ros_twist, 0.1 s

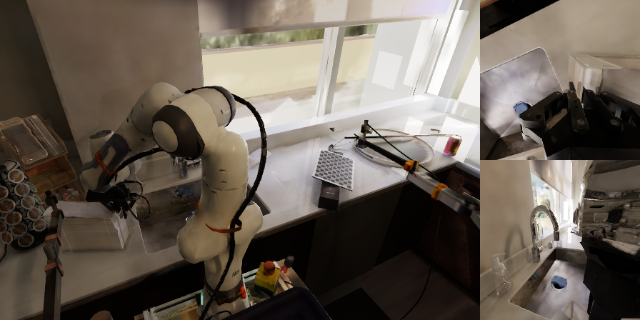R 375 267 149, 0 0 -100, 34 94 0, 11. Camera -554 176 904, 78 -33 -53, -38 -92 0

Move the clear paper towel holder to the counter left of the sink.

twist: {linear: {x: 0.000, y: 0.000, z: 0.000}, angular: {x: 0.00, y: 0.00, z: 0.00}}
gripper: {position: 0.012}
